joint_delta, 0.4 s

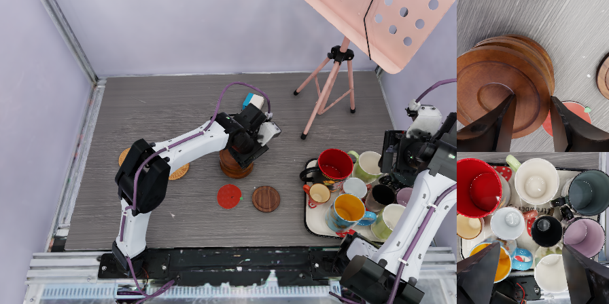R joints -36 58 76 -73 -19 -25, 193 -392 255, 63 -6 -77, -8 -100 1, 65. L joints -47 116 93 -44 1 10, 308 -22 77, 25 -31 -92, -84 -54 -5, 37. Camera -172 10 951, 50 2 -86, -1 -100 -2

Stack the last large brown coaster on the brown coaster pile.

R500500500500500500501 L498511501497499503486
